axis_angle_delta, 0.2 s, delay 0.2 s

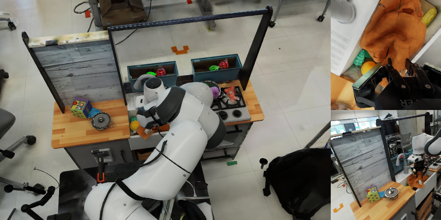R 583 -107 22, 3 0 -100, -81 -59 -3, 38. Camera -139 -80 1271, 53 -6 -84, -12 -99 0

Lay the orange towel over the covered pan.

position: -1.3 -0.1 -1.2; rotation: -0.09 1.00 -0.02 1.8; gripper: 0.0
